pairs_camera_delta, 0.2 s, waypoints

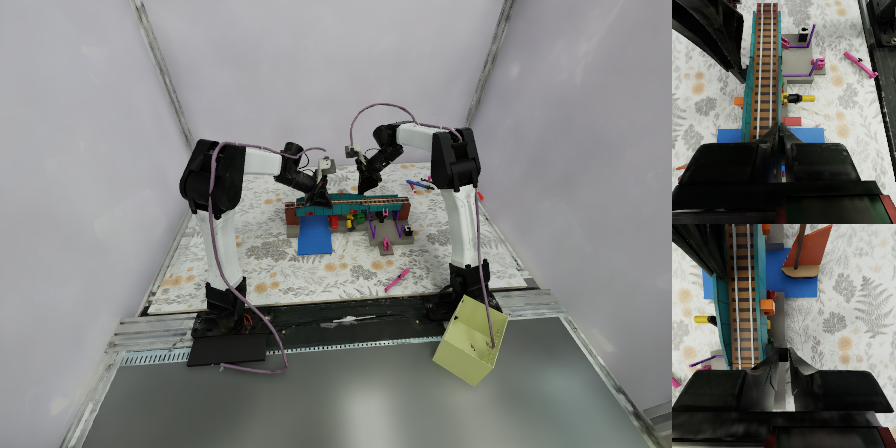R 85 -123 1001, -71 55 44, -7 -68 73, 15. L -20 -67 925, 86 32 39, 7 69 -72, 5. Camera 707, 0 -73 -69

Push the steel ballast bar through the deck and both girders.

R: position x=+1 y=+3 z=-3 rotation rx=+0.1 ry=-0.3 rz=-0.4 grip=-15 | L: position x=+0 y=+0 z=+0 grip=-5
